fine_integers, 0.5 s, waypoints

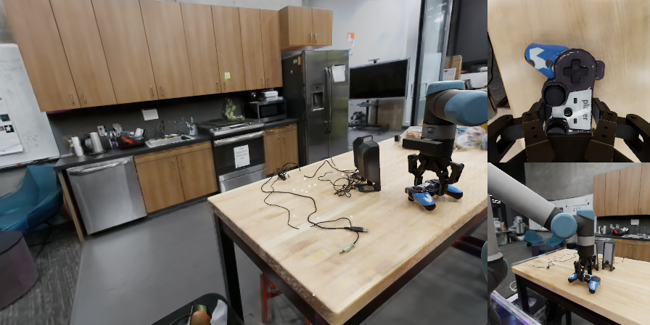R 420 -152 45, 1 0 -100, 100 3 1, 54. Camera -13 577 383, 91 -30 -30, -35 -93 -10
42031,-15183,4456,21792,22526,42,5435

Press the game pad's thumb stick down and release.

42043,-15197,6742,21822,22563,39,7530
